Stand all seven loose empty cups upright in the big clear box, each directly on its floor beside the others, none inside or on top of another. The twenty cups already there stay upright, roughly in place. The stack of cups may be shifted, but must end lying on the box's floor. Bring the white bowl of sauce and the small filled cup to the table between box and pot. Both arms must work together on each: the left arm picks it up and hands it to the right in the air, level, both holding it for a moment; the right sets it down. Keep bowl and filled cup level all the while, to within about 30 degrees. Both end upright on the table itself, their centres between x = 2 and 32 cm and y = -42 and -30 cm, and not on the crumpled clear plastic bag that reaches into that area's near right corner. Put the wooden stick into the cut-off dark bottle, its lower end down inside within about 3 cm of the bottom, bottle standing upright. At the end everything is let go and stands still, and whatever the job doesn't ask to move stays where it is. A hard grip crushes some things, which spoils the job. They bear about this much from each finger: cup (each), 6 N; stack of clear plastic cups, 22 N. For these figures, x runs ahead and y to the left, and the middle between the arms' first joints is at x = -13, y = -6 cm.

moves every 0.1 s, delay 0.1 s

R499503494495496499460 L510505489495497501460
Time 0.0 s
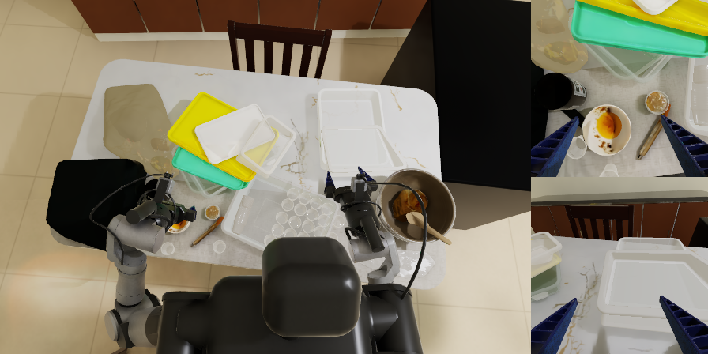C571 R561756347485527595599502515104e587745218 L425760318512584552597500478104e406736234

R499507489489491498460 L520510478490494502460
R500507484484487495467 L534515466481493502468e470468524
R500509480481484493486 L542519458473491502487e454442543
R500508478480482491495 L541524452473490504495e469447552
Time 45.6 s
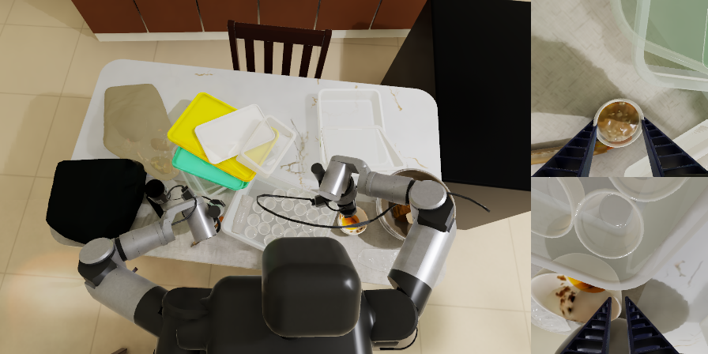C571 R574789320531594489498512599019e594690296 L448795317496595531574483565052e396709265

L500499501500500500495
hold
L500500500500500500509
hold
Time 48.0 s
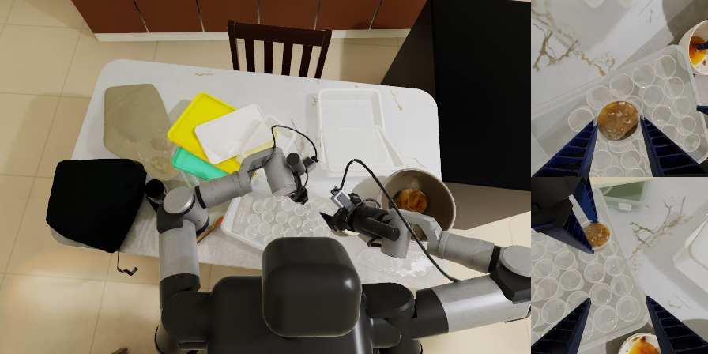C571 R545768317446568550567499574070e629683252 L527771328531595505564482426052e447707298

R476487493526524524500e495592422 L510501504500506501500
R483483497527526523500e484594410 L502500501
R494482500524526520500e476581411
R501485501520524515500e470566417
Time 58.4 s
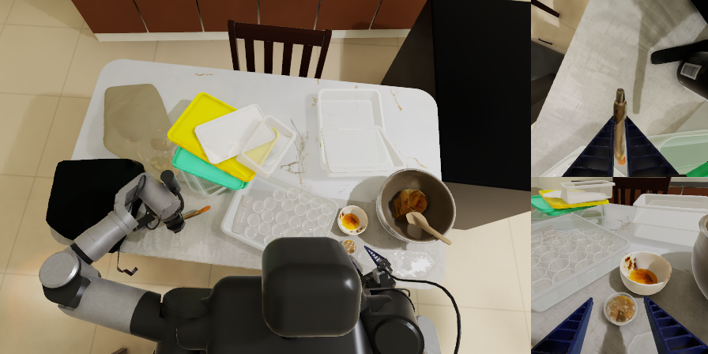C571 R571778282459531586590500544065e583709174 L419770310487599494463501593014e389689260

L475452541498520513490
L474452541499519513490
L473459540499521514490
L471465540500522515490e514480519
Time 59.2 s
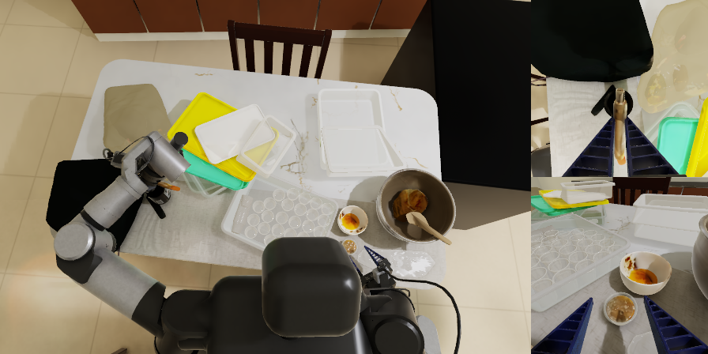C571 R571778282459531586590500544065e583709174 L400745336447583518532500595014e395681272

L493497510508527515490
L494498509508527514490e486487476
L494498508509526513490e486486472
L494498508510526512490
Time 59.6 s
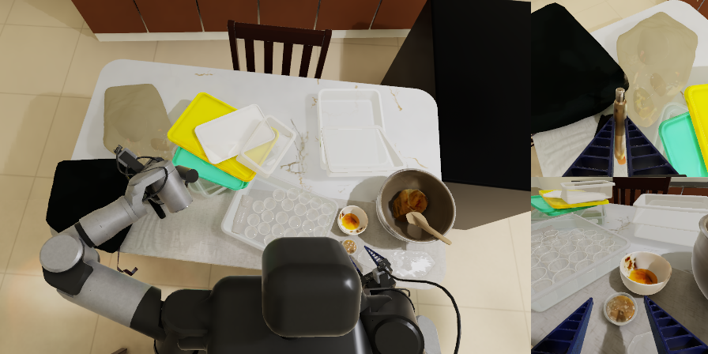C571 R571778282459531586590500544065e583709174 L397743341444566551566499575014e391677263

L494500507511524510490
L494502506511523509490
L495503504509519507490
L494504502507515505490
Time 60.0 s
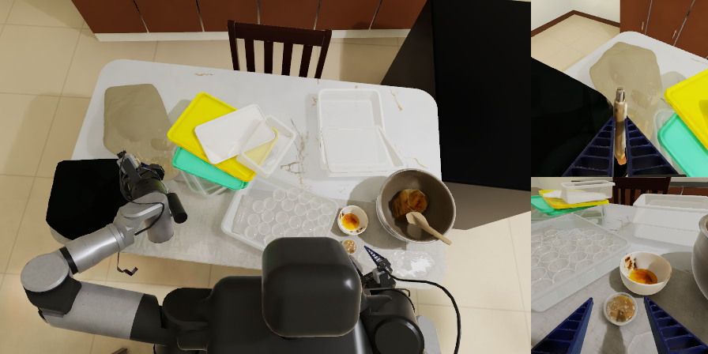C571 R571778282459531586590500544065e583709174 L395742345458548577588499548014e387672251

L496502503506512503490
L494502502504508503490
L496500501502504502490
L497500499
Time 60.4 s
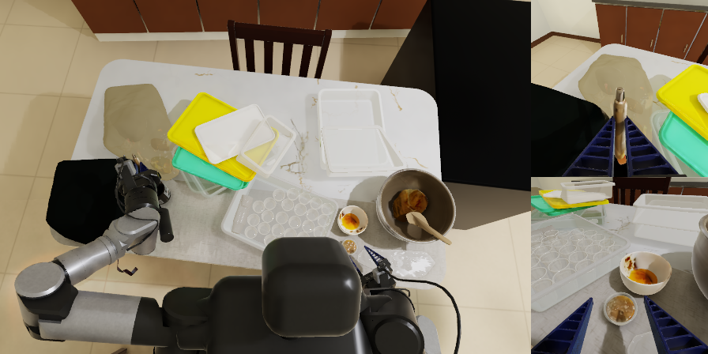C571 R571778282459531586590500544065e583709174 L394743346467541585593500536014e386670247

L499498500
hold
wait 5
L501514498
L502528496
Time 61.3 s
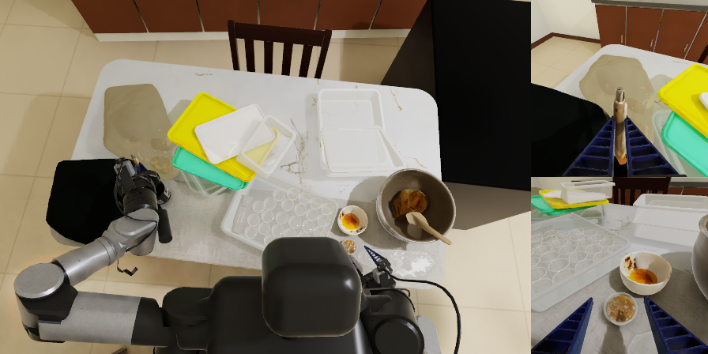C571 R571778282459531586590500544065e583709174 L394743347468540586594500535014e386672247

L501539492
L500538492
L500538491
L499538492
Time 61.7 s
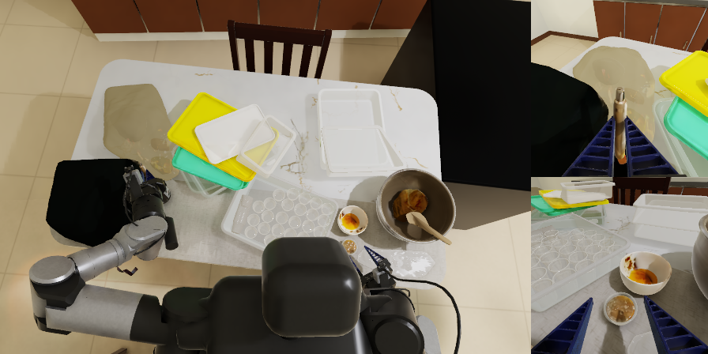C571 R571778282459531586590500543065e583709174 L395759344468540586594500535014e385681251

L499531493
L499525494
L499513497500500500531
L498505498500500500531
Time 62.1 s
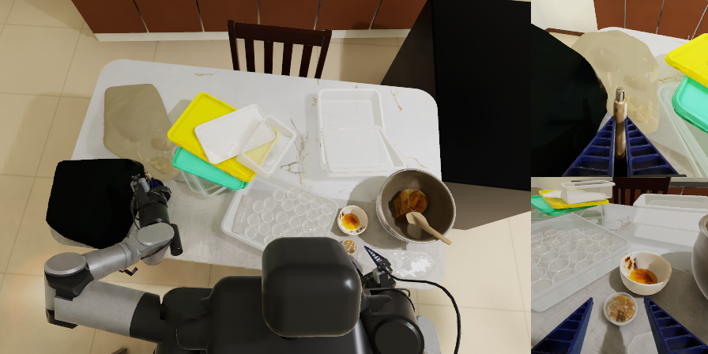C571 R571778282459531586590500543065e583709174 L395768342468541585593499536021e386688252

L498501500500500500522
hold
hold
hold
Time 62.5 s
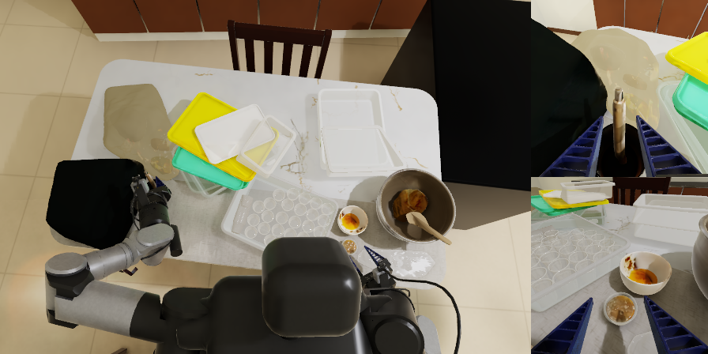C571 R571778282459531586590500543065e583709174 L395769342468541586594499535043e386687251

hold
L503492490
L507483481
L511478475
L512477474
L511481479
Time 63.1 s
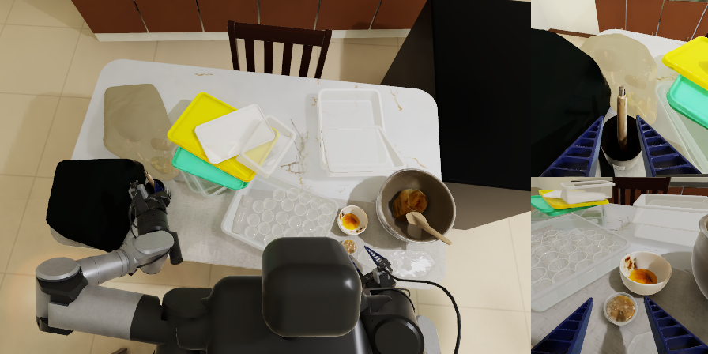C571 R571778282459531586590500543065e583709174 L398760333467540585593500536043e385681248

L509486484
L505493491
L503498497
hold
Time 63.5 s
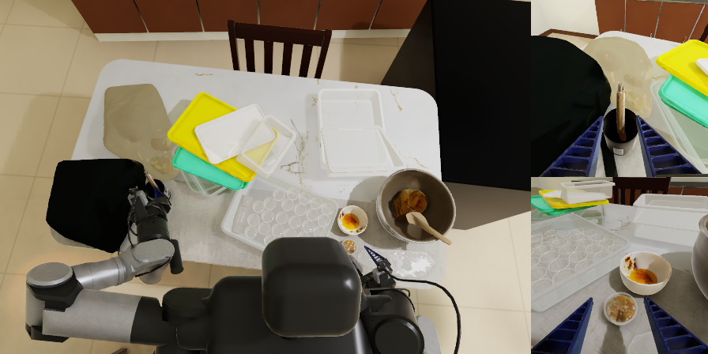C571 R571778282459531586590500543065e583709174 L400756329468541585593500536043e385677246

hold
hold
hold
hold
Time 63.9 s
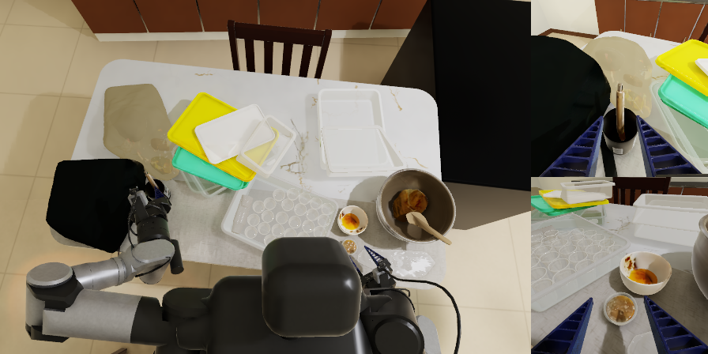C571 R571778282459531586590500543065e583709174 L400756329468541585593499536043e385677246

hold
hold
hold
hold
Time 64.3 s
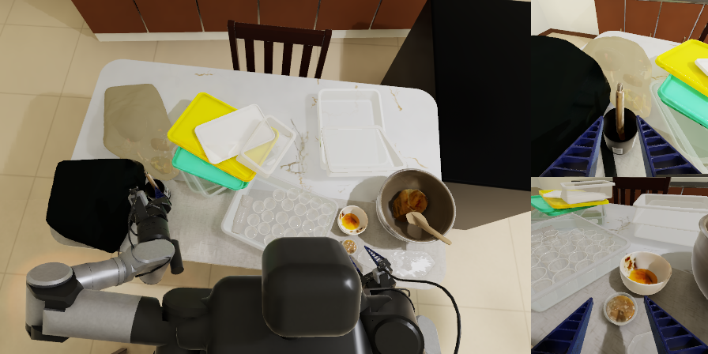C571 R571778282459531586590500543065e583709174 L400756329468541585593499536043e385677246

hold
hold
hold
hold
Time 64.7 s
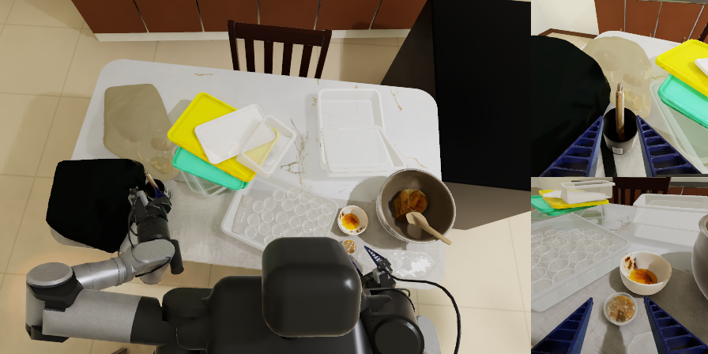C571 R571778282459531586590500543065e583709174 L400756329468541585593499536043e385677246

done
